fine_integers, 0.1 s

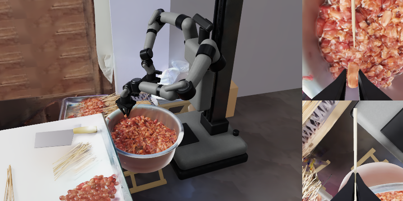R 230 -171 459, 0 0 -100, -66 75 0, 2. L 448 14 459, 0 0 -100, -63 77 0, 16. Camera 825 1505 1601, -28 -78 -56, -94 33 0
22979,-17093,45939,-11084,29391,76,168,44755,1364,45865,10585,-29563,-26,1595

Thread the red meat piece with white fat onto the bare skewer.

22998,-17080,45951,-11089,29386,74,0,44606,1384,45892,10687,-29534,-40,1362
